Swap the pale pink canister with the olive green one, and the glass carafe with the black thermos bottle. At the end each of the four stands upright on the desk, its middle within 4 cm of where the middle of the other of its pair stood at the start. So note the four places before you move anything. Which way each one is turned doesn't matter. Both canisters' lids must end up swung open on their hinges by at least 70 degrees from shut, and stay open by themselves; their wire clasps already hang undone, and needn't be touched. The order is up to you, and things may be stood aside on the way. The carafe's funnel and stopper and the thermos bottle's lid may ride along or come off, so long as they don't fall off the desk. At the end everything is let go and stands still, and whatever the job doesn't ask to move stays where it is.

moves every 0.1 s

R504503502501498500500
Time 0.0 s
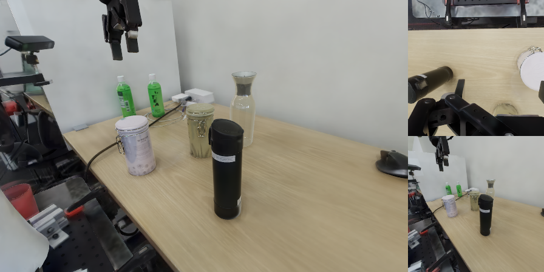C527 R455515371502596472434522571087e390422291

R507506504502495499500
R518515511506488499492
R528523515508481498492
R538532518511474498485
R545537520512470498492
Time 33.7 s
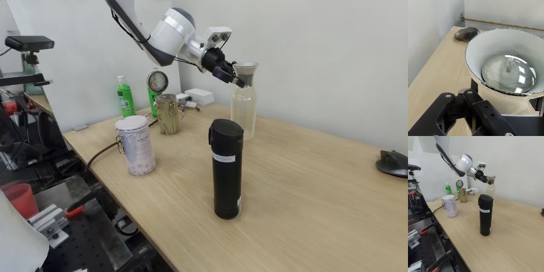C527 R535543418575545451445500416059e431451362

R512500442
R513498427
R512496416503499501490
R509496410504499502490
R505496412504499502490
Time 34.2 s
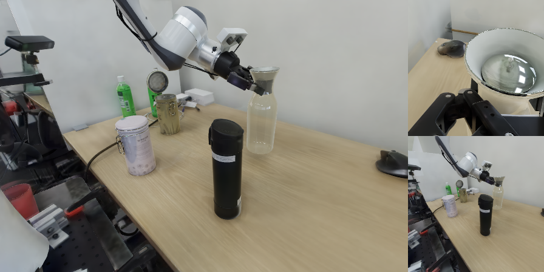C527 R545543394575542449445498417059e433444354

R502498416505499502490
R499499428505498502490
R496500438505498502490
R493504454505499502490
R491508466505499502490
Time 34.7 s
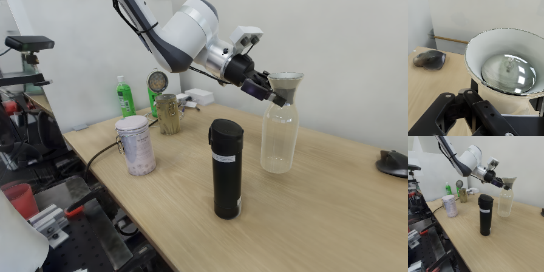C527 R549543371575543450445498416059e435436343

R489513480505499502490
R489517489504499501490
R489515494504499501490
R491514495504499500490
R493512496504500500490
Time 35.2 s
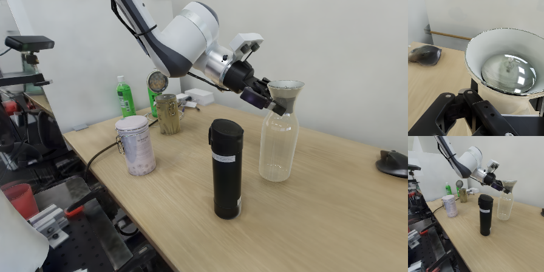C527 R548547368575544451446498416059e435436343

R494511496503500500490
R494509497503500500490
R495507497503500500490
R495505498504500500490
R495504498504500500490
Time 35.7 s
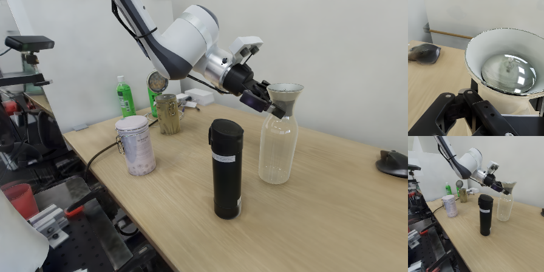C527 R548549368575544451446498416059e435436343

R495504498504500500490
R495503497
R496502496
R497500496
R498498497
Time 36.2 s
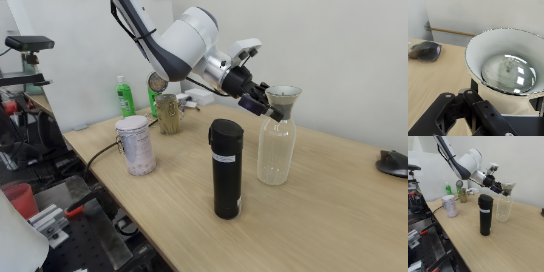C527 R547550367575545452446500416059e435436343

R498497498
R498497499
R498497499
R498497500
R499497500
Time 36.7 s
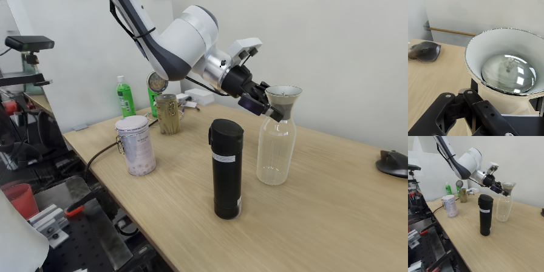C527 R547550367575546452446501416059e435436342

R499498500
hold
hold
hold
hold
R501500501499500500529
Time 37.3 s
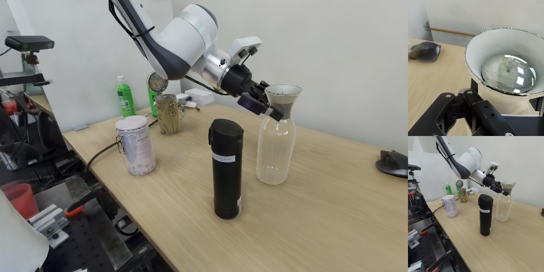C527 R547549367575546452446501416059e435435342

R501500501499500500529
R501500501499500500529
R500500501499500500521
R494499504499500500508
R488498507
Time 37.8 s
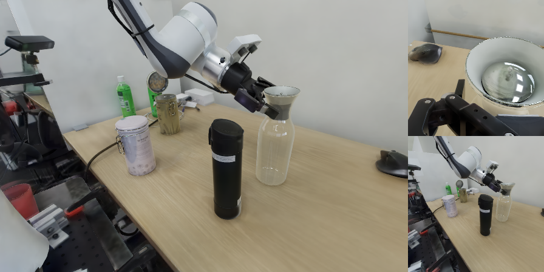C527 R547548367575545452446501416087e435435341

R474490516
R460482523
R447476523
R439474518501502504500
R436477496502502507500
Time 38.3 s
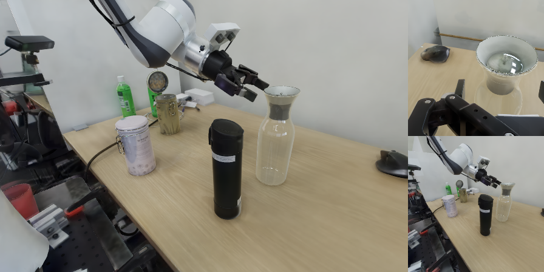C527 R534539377577542453447502415087e428431337

R435481476503502508500
R431497456504502510500
R425510445504502511500
R422525443505501511500
R422534445505502510500
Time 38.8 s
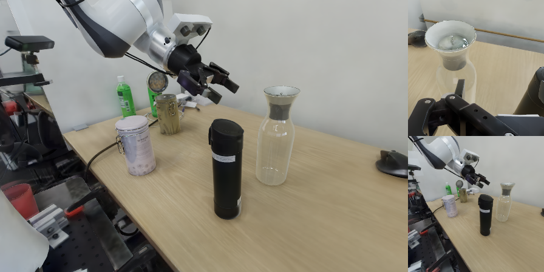C527 R512538364574550454448499415087e421422320

R433537454506502507500
R444538464506502506500
R461531476505503505500
R474523485504503503500
R485513494504503502500
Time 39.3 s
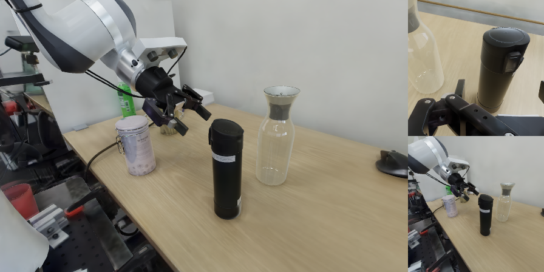C527 R496549352570555455448498415087e418421311

R490507499504502501500
R493504501504502501500
R494503501503502501500
R494503501503502501500
R494503501503502501500
R495503500503502501500
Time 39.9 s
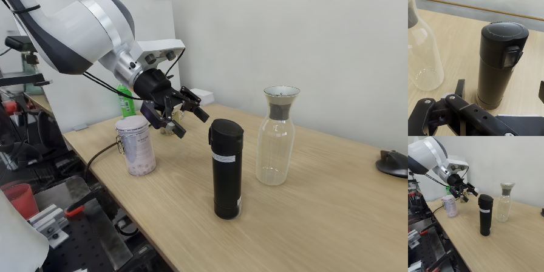C527 R494550352570556456447500415087e418421311

R496502499502502501500
R497501498
R499500498
R500500498
hold
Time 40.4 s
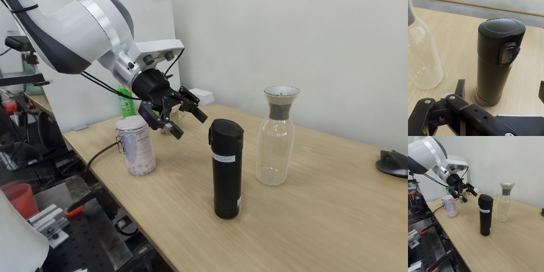C527 R494551352569557456446501416087e418420310

hold
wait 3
R504503498
R507506495
R517515488
R526523482
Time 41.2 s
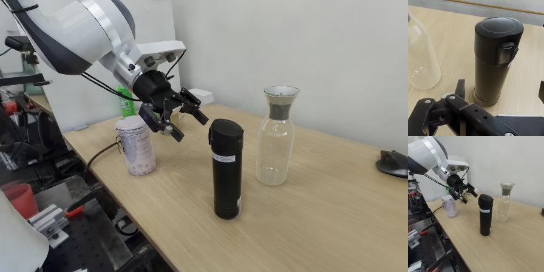C527 R495552350568559456445501416087e418421311

R536529478
R541535475
R539535478
R536533482497500498500
R531526491497499498500
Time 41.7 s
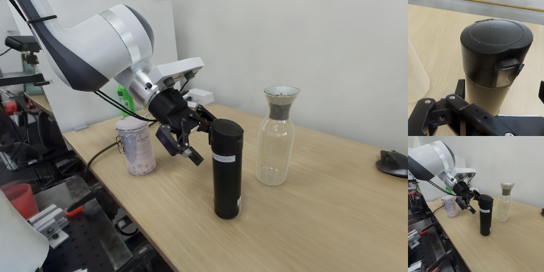C527 R503560341567560456445501417087e423422315

R528519497497499497500
R523513501498498497500
R519509502498498497500
R516507503498498497500
R515506502498498498500
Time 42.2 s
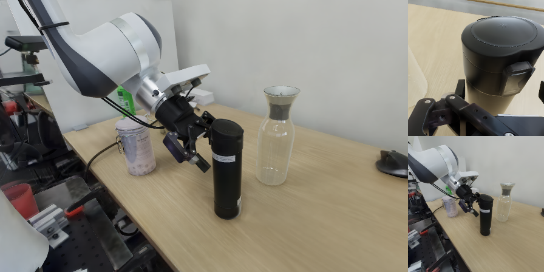C527 R506564340567559456445500417087e426423320

R515506502498499498500
R515506502498499498500
R513506502498499498460
R508507501498499498460
R504506500499499499460
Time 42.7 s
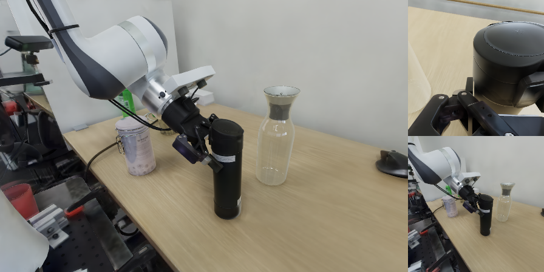C527 R510564340569557456446501416066e427424322

R500503500499500500460
R497502500500500501460
R496502500500500501460
R495499500500500501460
R495496500
R495488500
R495481500
R495478500
R495475499
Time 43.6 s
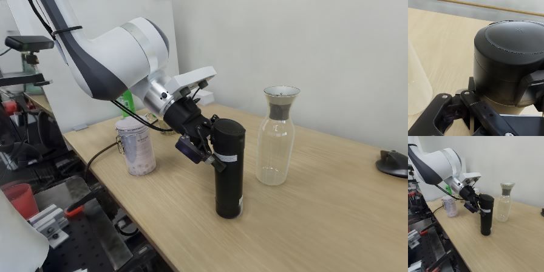C527 R511564340569557456446501416064e427425323

R496475499
R496476497
R495478496
R494479495
R494480495
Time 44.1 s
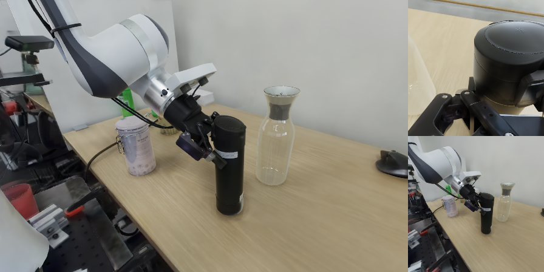C527 R511563341570557457446501416064e427424322

R494480495
R495481496
R496482499
R498485503
R500489505
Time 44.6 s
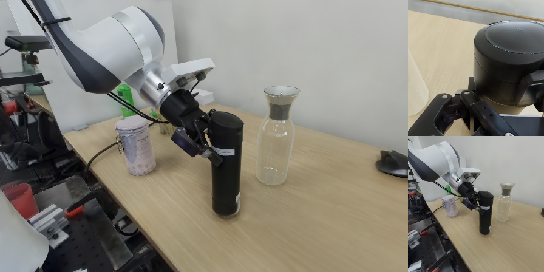C527 R510559339568557455446499416064e425423317

R502493505
R502497504
R502500502
R502502501
R502502501
R502502501
R502502501
R502502501
R502502501
R502502501
R502502501
R502503501
R503502506
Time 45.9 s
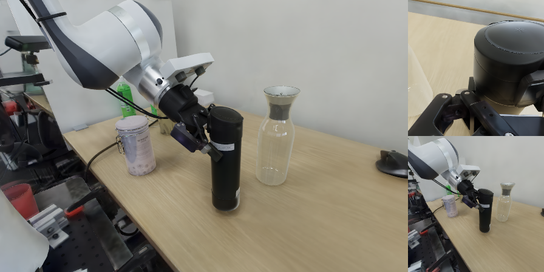C527 R510558340569558456446500416064e424422315

R505502512500499499490
R509501527500498499490
R512501540500497500490
R517502558500495500490
R522503571500493500490
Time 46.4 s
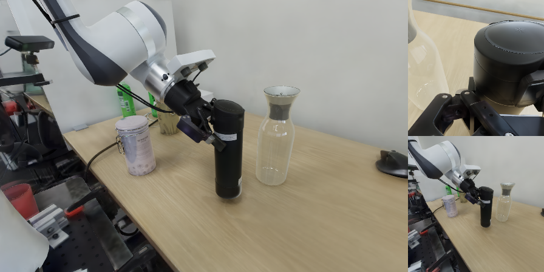C527 R512556351571557458449501414064e425424321

R525505580500492500490
R527507584499492501490
R527508585499492501490
R528508585499492501490
R529508585500492501490
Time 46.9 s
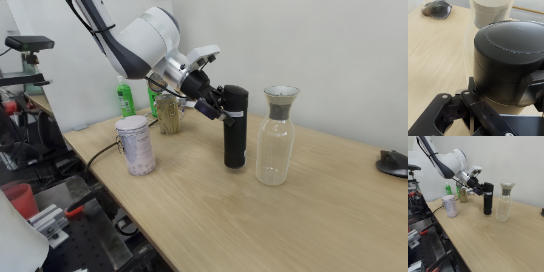C527 R520556381575556465457501409064e428430337

R529508585500492501490
R529507583500492501490
R529507581500493501490
R526507572500493501490
R525506563500494501490
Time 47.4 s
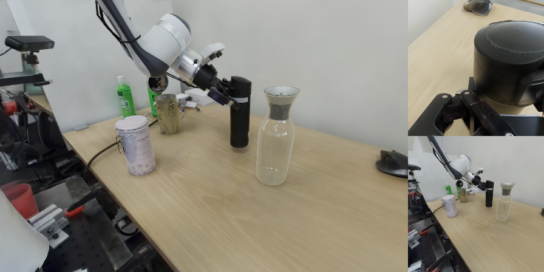C527 R528557409578556472466500406064e432440351

R521509548500496501490
R518512536500497501490
R514517521
R511521511
R509520504
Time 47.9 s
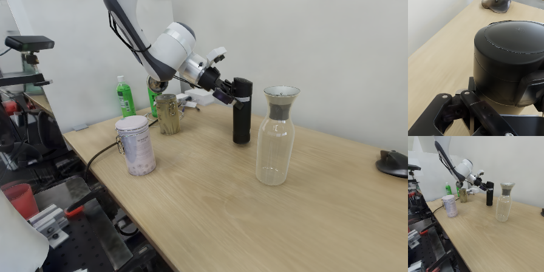C527 R531561420579556474469499405064e434448358

R508517502
R507512502
R507509503503500502490
R506506503503500502490
R506506502503500502490
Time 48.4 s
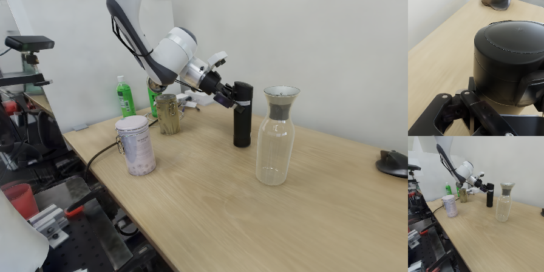C527 R532564420579556474469498405064e435450359

R505506502503500502490
R505506502503500501490
R505506502
R504506502
R503506501
R501506501
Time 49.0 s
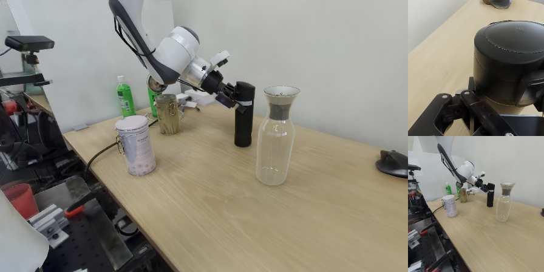C527 R533564421578557474469500405064e436450359

R500506501
R499505501
R499505501
R499505501
R499505501
R499505501
R499505501
R499505501
R499505500
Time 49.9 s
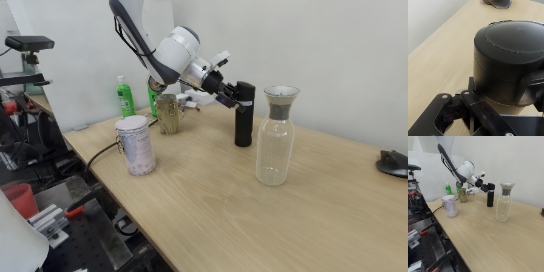C527 R533564421578557475469501405064e437450359

R499505500500499501523
R499505500500499501523
R499505500500499501523
R500503499499499500517
R496492500
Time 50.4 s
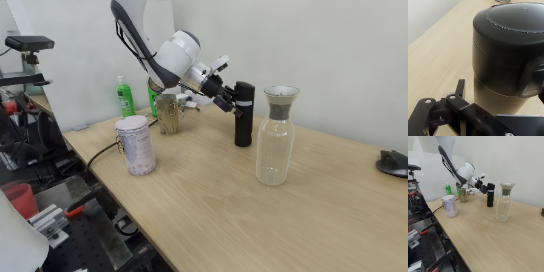C527 R533568421577559475469500405087e437451360

R492483503
R478470508
R465460510
R453451506
R445446499
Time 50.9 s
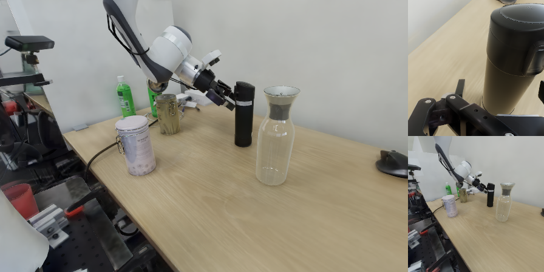C527 R527564426579558477471501404087e435450359

R444451473498502498500
R447458449498503498500
R461463422497503498500
R475465405497502497500
R492463397497501495500
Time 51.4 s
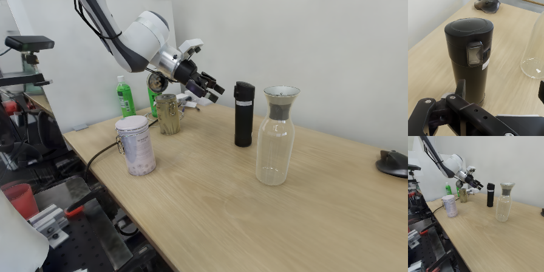C527 R513553417580554475470501405087e427438350

R503462394498501494500
R514463401498500495500
R520466409499500496500
R523471427499500497500
R522476441
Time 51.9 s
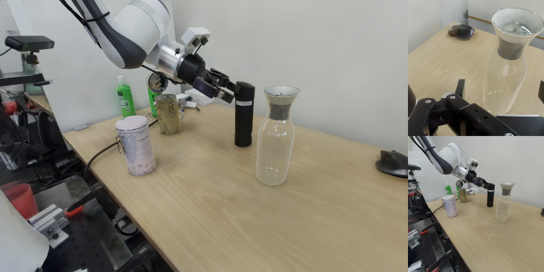C527 R522542383584546472469500405087e425427330

R515482460
R509486472500499499500
R501488482
R496490488
R494491490
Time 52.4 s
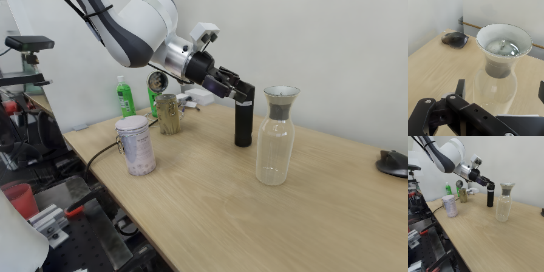C527 R527540377585545472469500405087e426425326

R494491490
R494491490
R494491490
R494491491
R495491493
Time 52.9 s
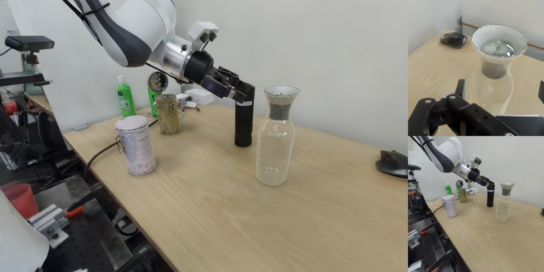C527 R527539375585545472469500405087e425424325

R496493497
R498496500
R499499502
R501501502
R502502502
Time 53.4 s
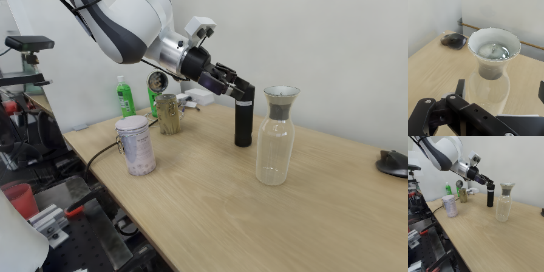C527 R525538374585545474470501405087e424423321

R502502501
R503502501
R502502501
R502502501
R502502502
R502502502
R502502502
R502502502
R502501502
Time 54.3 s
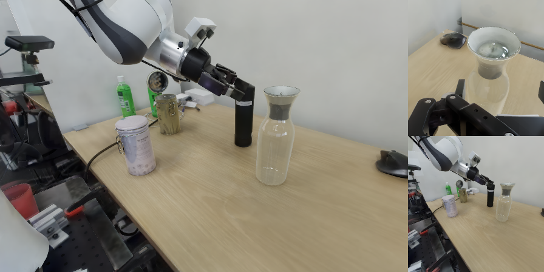C527 R525538374585545473470500405086e424423322

R503500502
R502499502
R502499501
hold
hold
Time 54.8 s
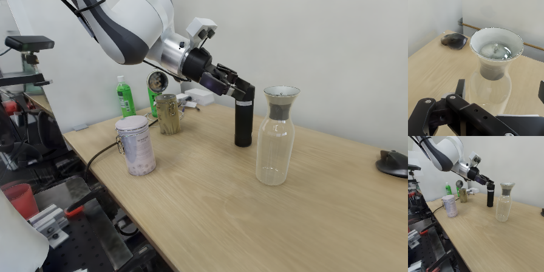C527 R526538375585545473470500405086e425424323

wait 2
R503502498
R508505497
R519512493
R530519491
R539525489
R544528489
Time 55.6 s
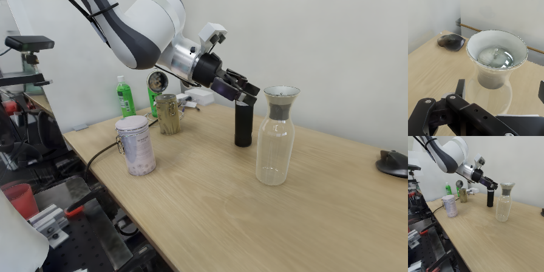C527 R534542371585545472470498405086e428426326

R541526491
R536524494503501500500
R525518497504501500500
R517513500504500499500
R509507502504500499500
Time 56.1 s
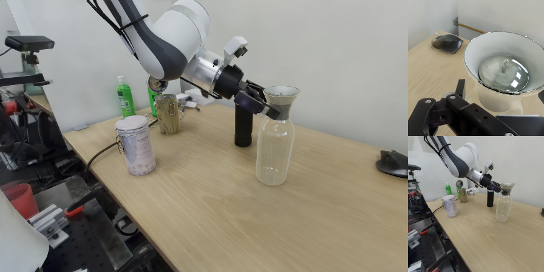C527 R545548368585545471470497405086e434430333

R504504502504500499500
R502503502504500500500
R501502502504500500500
R500503501504500500500
R500503500504500500500
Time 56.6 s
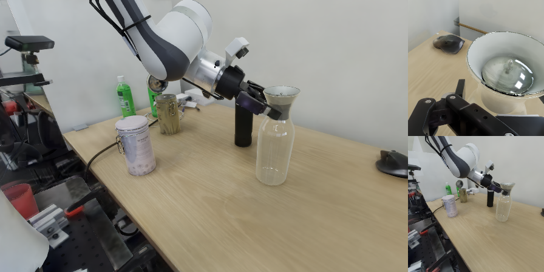C527 R546549369585545472470498405086e435430333

R500502500503500500460
R500501499502500500460
R499501499501500500460
R499500500501500500460
R498500500500500500460
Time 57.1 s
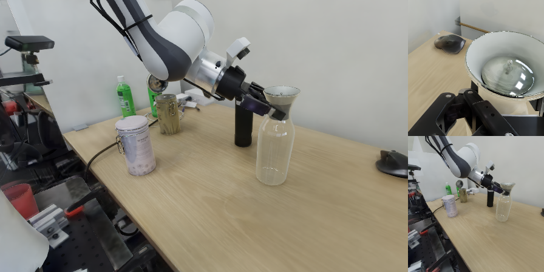C527 R546549368585546473470500405058e435430333

R498500500500500500460
R498497500500500500460
R498494500
R498486500
R498479500
R498476500
R498473500
R499473499
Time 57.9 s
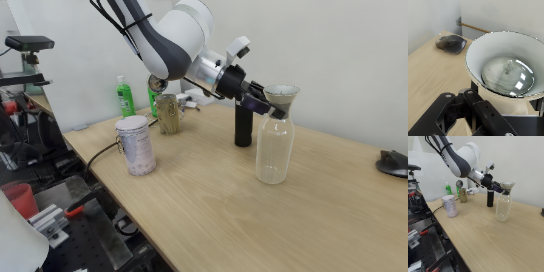C527 R546548369585546474470501405058e435430332

R498475498
R498478497
R497480497
R497480496
R497480496
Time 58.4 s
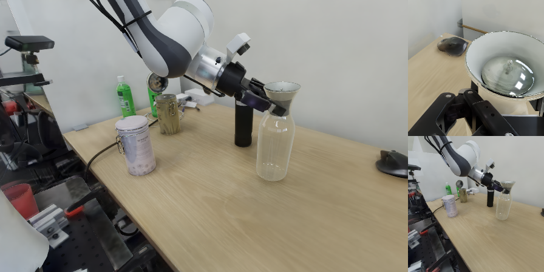C527 R546546369585546474470502405058e434429331

R497482496
R497486496
R497491496
R498497497
R499501499
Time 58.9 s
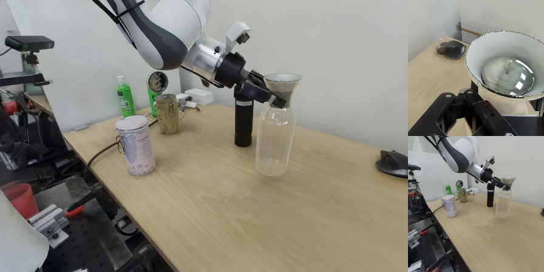C527 R546542368585546474470501405058e432427328

R500503501
R501503502
R502502503
R502502502
R503502502
R503502502
R503502502
R503502502
R499502499500501499490
R495502495500502499490
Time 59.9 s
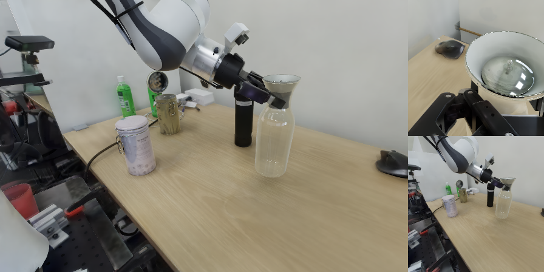C527 R545542368585546473470500405058e432427327

R482502486500505499490
R470502477501507500490
R453501465501509500490
R440497456502511500490
R431492450503512499490
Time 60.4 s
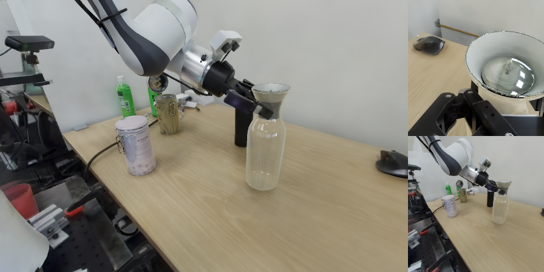C527 R537545360581545463461497408058e430426327

R428489448504512499490
R434488452504510498490
R441489457504508498490
R454494467504506498490
R464498475504505498490
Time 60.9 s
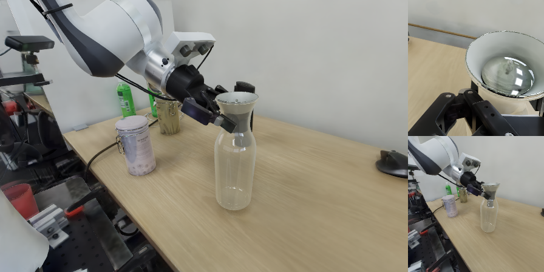C527 R515544343575545452448496415058e422422314

R476505485504503498490
R485511492504502498490
R491511497504501498490
R494511500503500498490
R496510502503499498490
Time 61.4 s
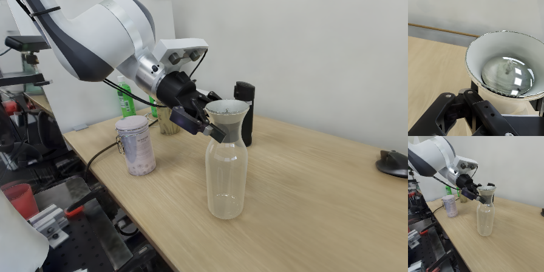C527 R511547339574545450445497416058e421421313

R497510503503499498490
R497508503503499498490
R498506504503499498490
R499504504503498498490
R499503505503498498490
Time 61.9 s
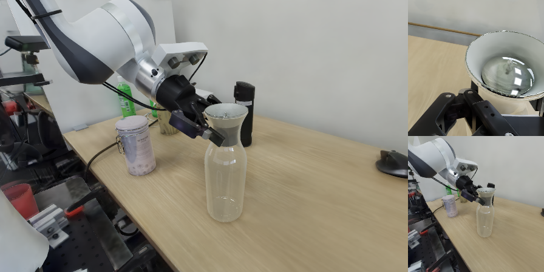C527 R510549339574545450445498417058e422421315

R499503505503498498490
R499503504502498498490
R500502502
hold
hold
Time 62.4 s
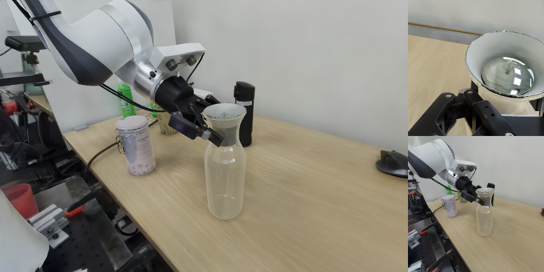C527 R510549340575545452446500416058e422422315

hold
hold
hold
hold
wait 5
R499501500500500501529
